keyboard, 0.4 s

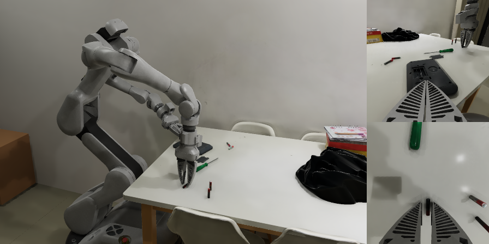R 12 817 1475, -5 100 -7, 86 1 -51, 23. L 1 802 1957, 55 40 -73, -80 1 -60, 0. Camera 838, 0 34 94, 100 0 0

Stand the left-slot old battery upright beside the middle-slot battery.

R> a3 r2 s5 i14 l9
